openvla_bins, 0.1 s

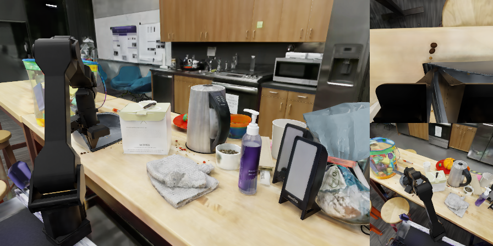R -330 80 829, 1 94 34, -70 -24 68, 6. Camera 362, -1 -95 -33

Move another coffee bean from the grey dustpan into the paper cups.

130 123 126 127 129 128 0
